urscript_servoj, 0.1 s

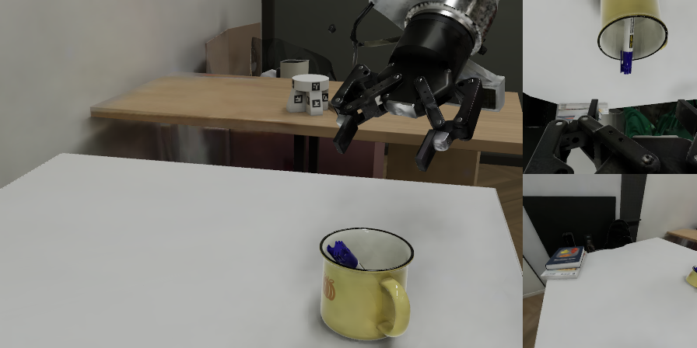R joints -70 6 28 -147 54 119 -148, 374 -119 180, 32 70 -64, -90 43 1, 88. Camera 350 469 381, 22 -91 -35, -97 -24 0
servoj([-1.2241, 0.1027, 0.4857, -2.5714, 0.9410, 2.0795, -2.5804])
rq_move(1)

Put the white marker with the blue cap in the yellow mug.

halt
